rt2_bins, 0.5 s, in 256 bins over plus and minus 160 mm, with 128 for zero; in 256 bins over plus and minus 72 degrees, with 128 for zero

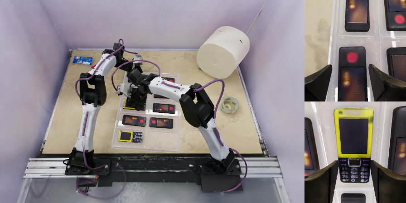R 329 87 25, 3 46 -89, 100 -10 -1, 55. L 519 73 39, -3 -87 -49, -100 4 -2, 65. Camera -111 11 859, 48 -1 -88, 0 -100 1

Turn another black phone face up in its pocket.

0 128 129 128 129 128 128 128 125 127 126 128 129 128 73
